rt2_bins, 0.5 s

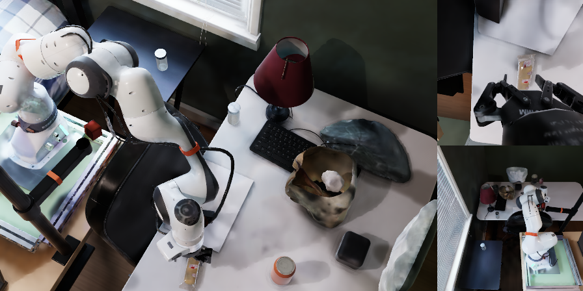R 641 -189 -27, 2 -12 -99, 96 27 -1, 77. Camera 907 -527 1541, -20 42 -88, 90 44 0

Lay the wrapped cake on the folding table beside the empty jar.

0 128 128 125 126 128 128 177
